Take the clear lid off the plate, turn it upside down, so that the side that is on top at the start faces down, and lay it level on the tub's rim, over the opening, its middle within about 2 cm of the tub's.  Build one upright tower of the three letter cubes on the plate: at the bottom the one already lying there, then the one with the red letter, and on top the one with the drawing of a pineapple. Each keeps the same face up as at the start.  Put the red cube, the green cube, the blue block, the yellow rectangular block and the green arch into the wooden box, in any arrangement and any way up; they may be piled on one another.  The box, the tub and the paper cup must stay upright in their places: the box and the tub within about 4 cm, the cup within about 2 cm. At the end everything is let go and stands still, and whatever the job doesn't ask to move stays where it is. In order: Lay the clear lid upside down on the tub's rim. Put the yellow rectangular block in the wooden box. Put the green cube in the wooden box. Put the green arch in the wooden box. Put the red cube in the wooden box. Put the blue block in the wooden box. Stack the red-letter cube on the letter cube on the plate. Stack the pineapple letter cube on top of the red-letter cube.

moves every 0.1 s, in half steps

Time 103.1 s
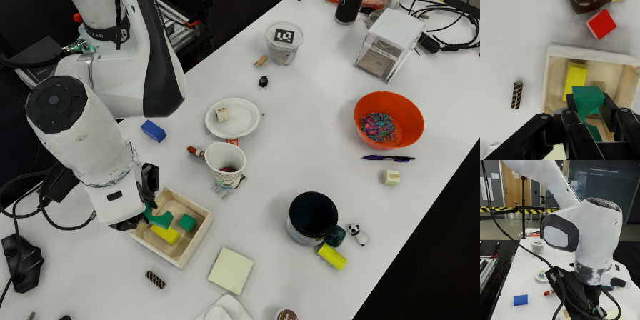C562 R452663305504600497540501591030e431532404

R511504483510542510490
R502508481507526508490
R499514482504516508490
R500532484504512508490
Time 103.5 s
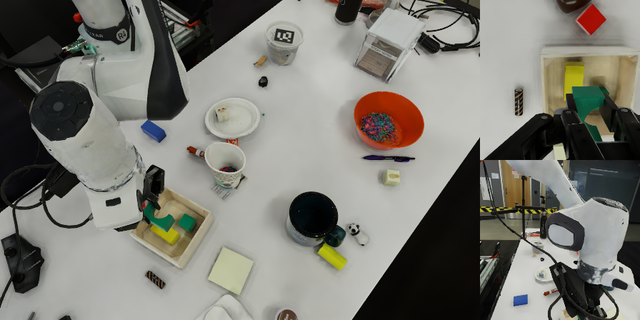C562 R453663305503600499550499586030e433533403

R500548484502510507490
R501566483502508507490
R503578480499506507490
R504576475498504506490
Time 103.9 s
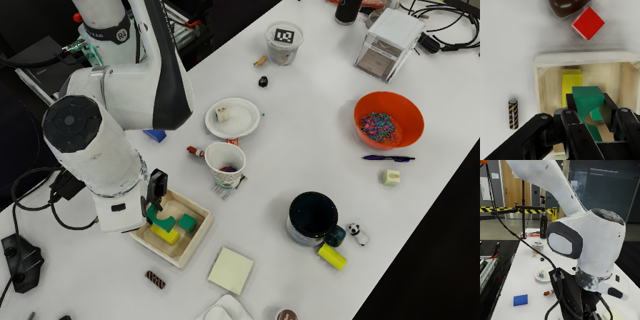C562 R453670306502600501553498585030e436535401

R503570474498502506490
R500556472
R501544470
R501530470
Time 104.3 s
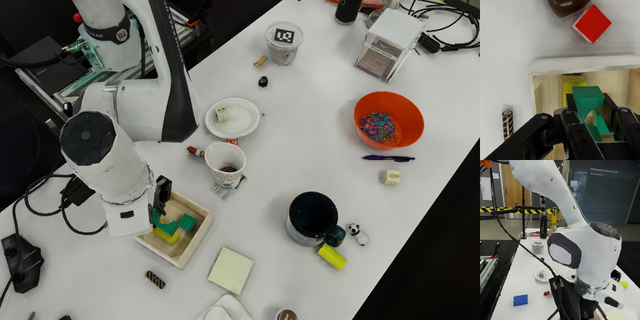C562 R453677306501600501553498584030e439539398

R502522471
R503516474
R503514474
R503514474496500502514
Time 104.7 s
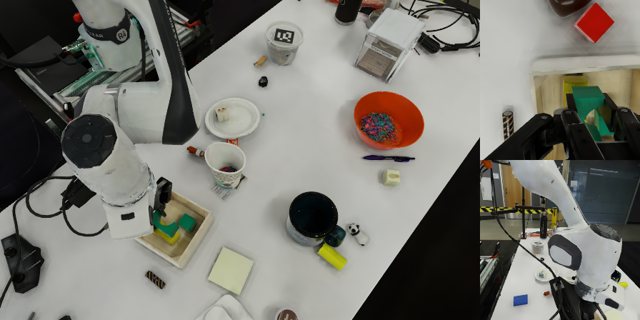C562 R453678306501600501554498584030e439539397

R501514476496500502511
R502514478498500503511
R501512486499500502505
R502506491
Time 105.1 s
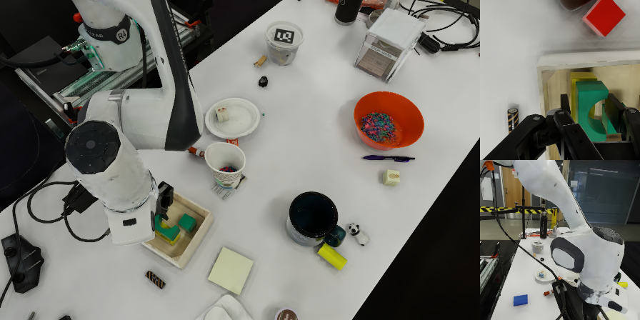C562 R453679303500600500554500584041e441541395

R501502496
hold
R499496502
R499496504
R499496504
R501496506
R501496506
R501496506
R501496506
R501496506
R501496506
R499496504
R499496504
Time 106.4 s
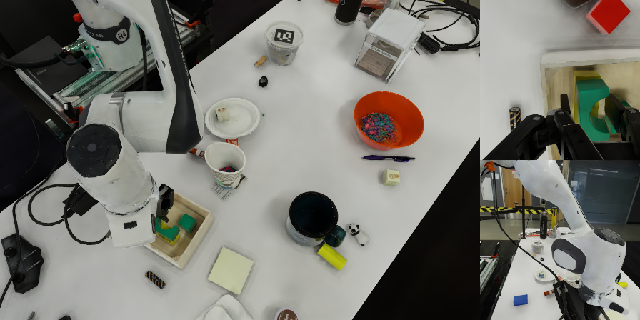C562 R453680302500600500554500584041e441542395

R499498504
R499498504
R499500504
hold
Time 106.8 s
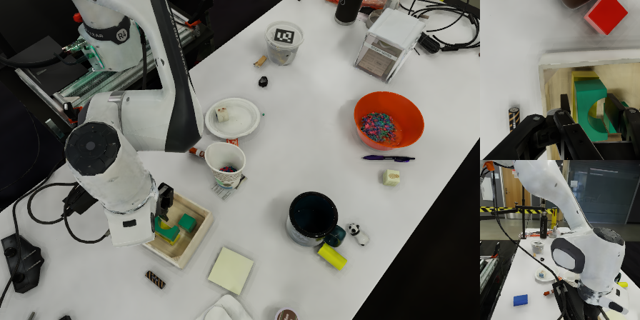C562 R453679303500600500554500584041e441541395

hold
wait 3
R500484497
R500466497
R494442501500496500500
